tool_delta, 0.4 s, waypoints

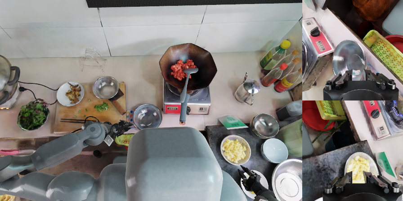R 464 1100 101, -16 71 69, 32 -62 72, 27. L -101 1124 327, 52 78 34, -54 61 -58, 27. Camera 1255, 1 92 40, 100 -1 0

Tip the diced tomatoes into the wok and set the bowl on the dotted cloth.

R500500499500500500501 L501496492500500500501
